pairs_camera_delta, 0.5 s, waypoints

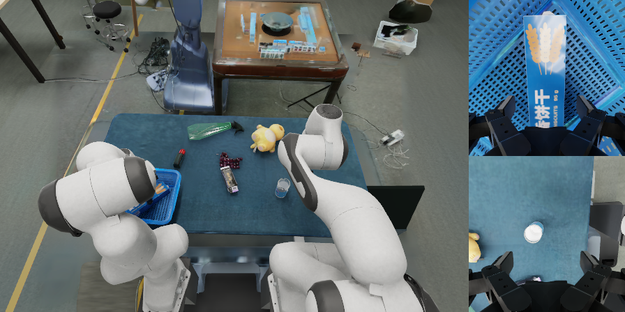R 252 50 984, -1 53 85, -4 85 -53, 85. L -405 182 1176, -2 57 82, 67 62 -41, 78. Camera 1157, 2 -56 -83

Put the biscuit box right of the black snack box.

R: position x=+0 y=+0 z=+0 | L: position x=-2 y=+23 z=+36 rotation rx=+0.4 ry=-0.1 rz=+0.0 grip=+1
